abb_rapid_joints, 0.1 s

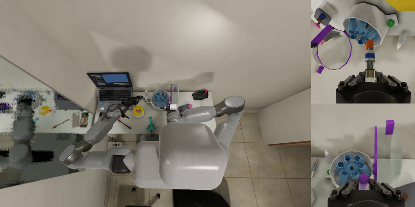R joints 23 56 -80 128 123 16 80, 431 -35 238, 64 8 -76, 6 -100 -6, 24. L joints 63 -20 -7 -112 100 -15 -8, 491 194 255, 66 -62 -43, 46 78 -42, 24. Camera 29 41 1296, 36 2 -93, 2 -100 -2
T_ROB_R: MoveAbsJ [23.2,55.8,-80.3,128.4,122.7,16.1,79.7], vmax, fine, tool0;
T_ROB_R: g_MoveTo 23.9;
T_ROB_L: MoveAbsJ [63.0,-20.5,-7.0,-111.5,100.0,-14.6,-7.6], vmax, fine, tool0;
T_ROB_L: g_MoveTo 23.9;

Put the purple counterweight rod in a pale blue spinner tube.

T_ROB_R: MoveAbsJ [20.8,58.5,-81.7,125.6,115.9,21.4,78.4], vmax, fine, tool0;
T_ROB_R: g_MoveTo 0.0;
T_ROB_L: g_MoveTo 0.0;
